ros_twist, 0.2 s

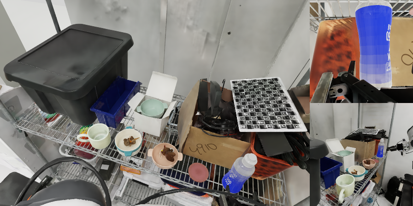R 588 -534 120, 92 18 -34, -19 98 3, 88. Camera 228 -346 800, 66 27 -70, 40 -92 2

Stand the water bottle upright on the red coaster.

twist: {linear: {x: 0.000, y: -0.002, z: 0.001}, angular: {x: -0.02, y: 0.00, z: 0.00}}
gripper: {position: 0.088}
